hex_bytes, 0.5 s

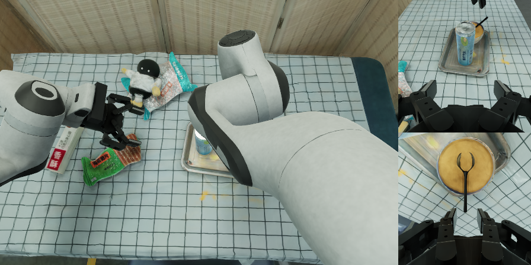R 139 704 250, 24 92 -31, 77 1 63, 32. L -178 689 294, 75 67 -1, 0 0 -100, 85. Camera 860, -2 93 37, 100 2 0

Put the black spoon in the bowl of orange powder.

8007FC7818008008009E9800800800800800800000
